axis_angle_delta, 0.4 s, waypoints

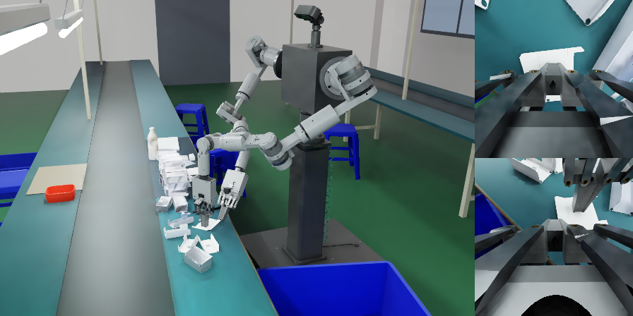R 418 131 33, 50 40 -77, 63 -78 -1, 0. L 495 129 17, 1 -1 -100, 63 -78 1, 0. Camera 924 1745 915, -31 -89 -34, -94 33 0

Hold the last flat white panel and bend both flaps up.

right position: -1.0 0.1 -0.1; rotation: 0.00 -0.09 1.00 6.4
left position: -0.2 0.0 -0.2; rotation: 0.78 0.29 -0.56 0.4
